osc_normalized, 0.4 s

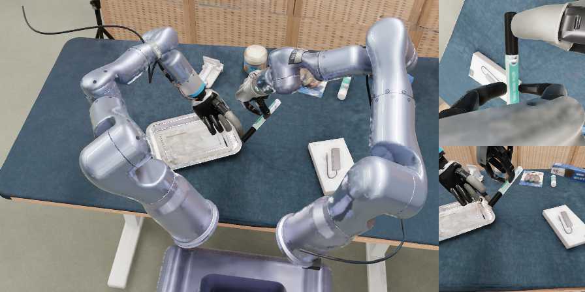R 395 3 177, -10 -48 -87, 65 63 -42, 14, tips 16 98 103, 5 114 139, -6 84 88, -24 75 84, -40 78 72. L 359 63 154, -57 -82 -9, 36 -15 -92, 48, tips -17 88 123, -6 128 144, 6 79 94, 21 77 75, 36 81 62. Camera -469 -31 1137, 61 11 -78, 17 -99 0

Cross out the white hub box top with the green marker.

[0.000, 0.000, 0.000, 0.000, 0.000, 0.000, 1.00, 0.000, 0.000, 0.000, 0.000, 0.000, 0.000, 0.000, 0.000, 0.000, 0.000, 0.000, 0.000, 0.000, 0.000, 0.000, 0.036, 0.304, 0.052, 0.111, -0.236, 0.036, -0.16, 0.000, -0.006, 0.007, -0.002, 0.016, 0.002, 0.000, 0.000, 0.000, 0.000, 0.000, 0.000, 0.000, 0.000, 0.000]
